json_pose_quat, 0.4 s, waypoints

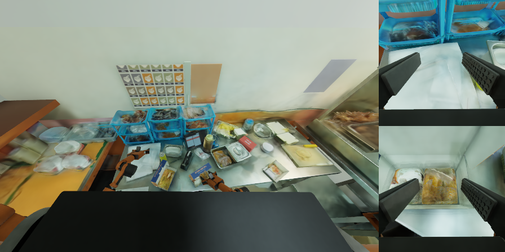R 365 -135 44, 58 36 -73, 53 -85 0, 73. L 543 386 146, 73 -1 -68, -2 -100 -1, 72. Base. Camera 56 -1 961, 69 0 -73, 0 -100 1
{"right": {"position": [0.365, -0.135, 0.044], "rotation": [0.100, -0.895, -0.254, -0.354], "gripper": 0.073}, "left": {"position": [0.543, 0.386, 0.146], "rotation": [0.001, 0.916, -0.009, 0.401], "gripper": 0.072}, "base": [0.000, 0.000, 0.000]}

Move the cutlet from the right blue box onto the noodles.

{"right": {"position": [0.378, -0.125, 0.017], "rotation": [0.102, -0.894, -0.253, -0.356]}, "base": [0.000, 0.000, 0.001]}
